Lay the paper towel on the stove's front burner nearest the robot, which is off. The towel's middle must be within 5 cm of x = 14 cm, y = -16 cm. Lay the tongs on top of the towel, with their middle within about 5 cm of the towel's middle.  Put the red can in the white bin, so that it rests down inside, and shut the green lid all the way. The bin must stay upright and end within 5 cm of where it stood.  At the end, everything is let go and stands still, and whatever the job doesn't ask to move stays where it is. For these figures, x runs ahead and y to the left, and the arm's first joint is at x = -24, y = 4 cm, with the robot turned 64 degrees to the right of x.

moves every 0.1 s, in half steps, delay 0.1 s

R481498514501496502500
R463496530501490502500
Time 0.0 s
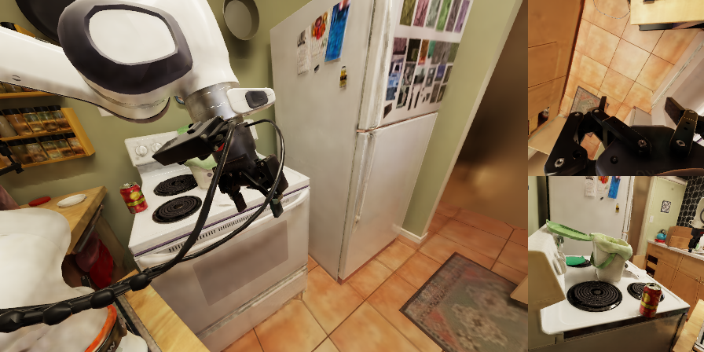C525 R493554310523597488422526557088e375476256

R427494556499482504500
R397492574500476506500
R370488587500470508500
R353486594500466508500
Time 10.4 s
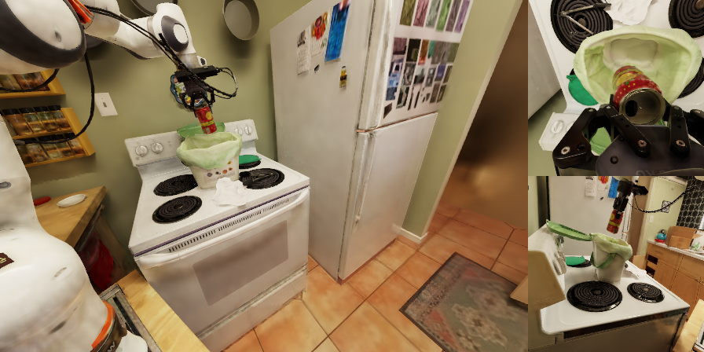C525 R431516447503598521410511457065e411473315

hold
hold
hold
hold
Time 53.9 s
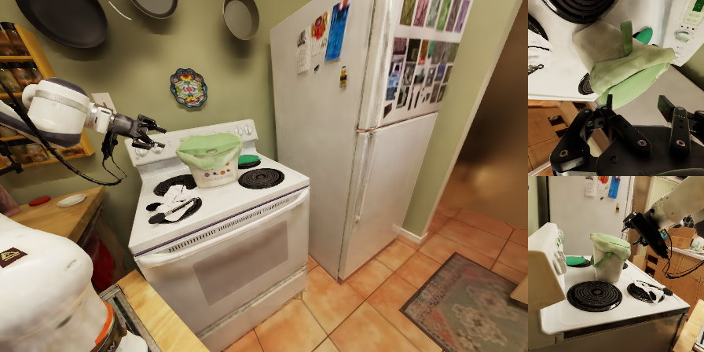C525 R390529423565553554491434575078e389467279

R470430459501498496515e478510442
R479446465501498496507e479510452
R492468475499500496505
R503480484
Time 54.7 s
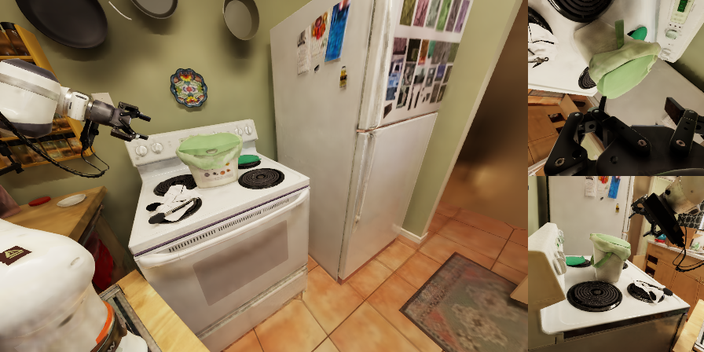C525 R385522418566553554491435575088e387468273

R505492494
R503492495
R503494495
R501498497
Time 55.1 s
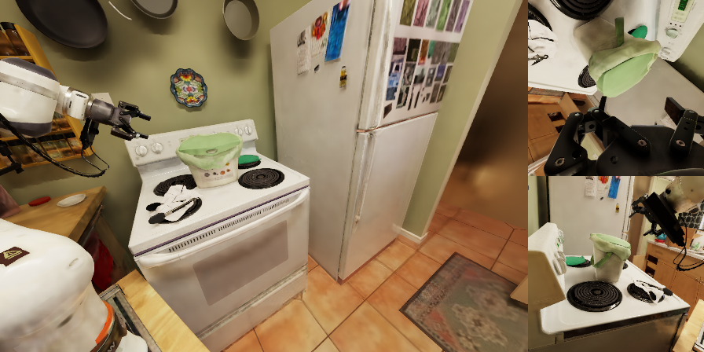C525 R386521418566552554490435575088e387468273

hold
R502506499
R502506499
R502506499
R500504500
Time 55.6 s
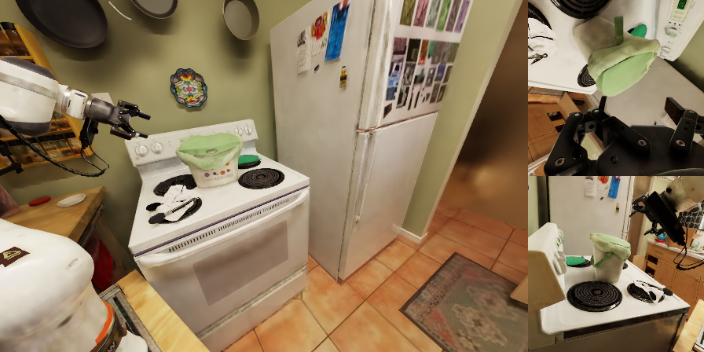C525 R386521417566552554490435575088e386469272

hold
hold
hold
hold
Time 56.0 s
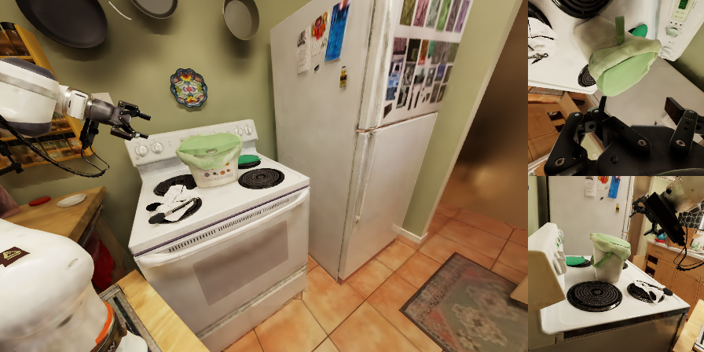C525 R386521417566552554490435575088e386469272

hold
hold
hold
hold
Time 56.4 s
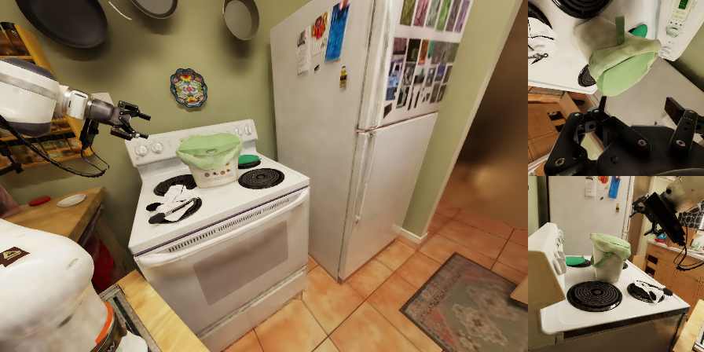C525 R386521417566552554490435575088e386469272

hold
hold
hold
hold
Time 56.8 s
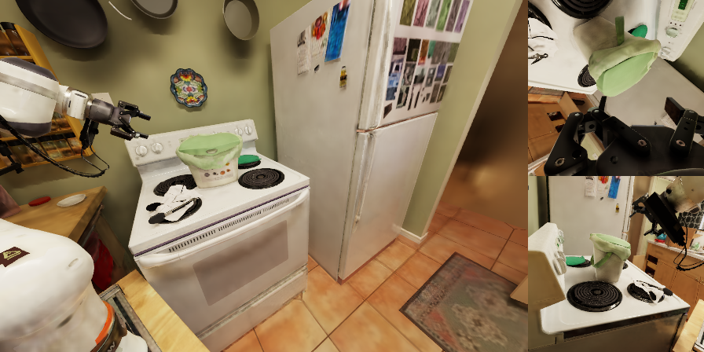C525 R386521418566552554490435575088e386469272

done
